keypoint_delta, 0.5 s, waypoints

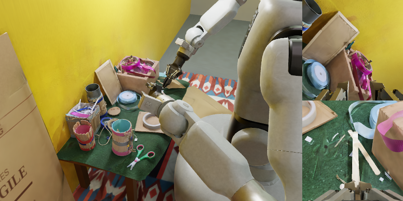R 67 752 1072, -52 72 -46, -67 0 75, 7. L -24 562 790, -32 29 90, 40 -82 40, 31. Camera 789, 0 62 79, 100 0 0

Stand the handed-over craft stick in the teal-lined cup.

R499497498493498504503498493 L500500500498504498502496502
